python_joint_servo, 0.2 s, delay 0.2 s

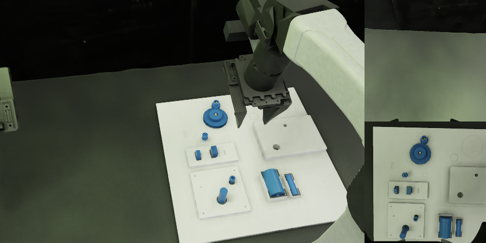R joints 7 88 86 -72 1 8, 280 -210 190, 27 2 -96, 0 -100 -2, 50. L joints 1 74 70 -42 0 0, 332 253 215, 70 1 -72, 1 -100 0, 73. Camera -107 12 714, 61 -14 -78, -20 -98 2
right.servo_j([0.130, 1.534, 1.497, -1.254, 0.015, 0.133])
right.gripper.move(0.050)
left.servo_j([0.013, 1.284, 1.224, -0.739, -0.001, -0.001])
left.gripper.move(0.073)

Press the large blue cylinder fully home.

right.servo_j([0.142, 1.557, 1.523, -1.320, 0.032, 0.156])
